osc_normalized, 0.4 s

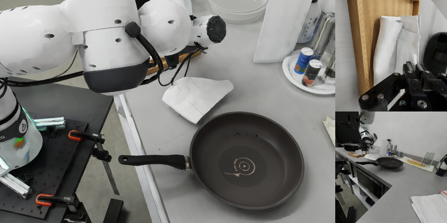R 537 -313 88, 59 50 -63, 46 43 78, 9. Camera -423 -513 870, 62 13 -77, 21 -98 0

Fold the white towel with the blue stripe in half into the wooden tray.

[-0.036, -0.032, -0.053, -0.029, 0.024, 0.009, 1.00]
